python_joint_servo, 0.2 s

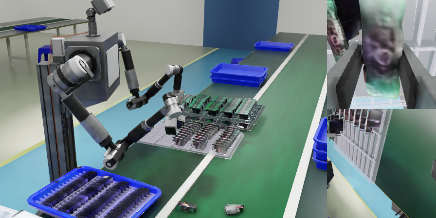R joints 125 -93 -71 -101 47 135 22, 407 -197 217, 0 72 -69, 0 -69 -72, 69. L joints -103 -96 127 -118 -13 135 -29, 372 230 76, -10 -5 -99, -29 -95 8, 23. Camera 528 -1777 873, -10 93 -34, 99 10 0
right.servo_j([2.186, -1.632, -1.245, -1.767, 0.827, 2.352, 0.384])
right.gripper.move(0.069)
left.servo_j([-1.806, -1.680, 2.218, -2.056, -0.229, 2.351, -0.510])
left.gripper.move(0.023)

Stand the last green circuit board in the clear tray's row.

right.servo_j([2.186, -1.631, -1.245, -1.767, 0.828, 2.352, 0.384])
right.gripper.move(0.070)
left.servo_j([-1.805, -1.670, 2.223, -2.057, -0.237, 2.343, -0.511])
left.gripper.move(0.011)
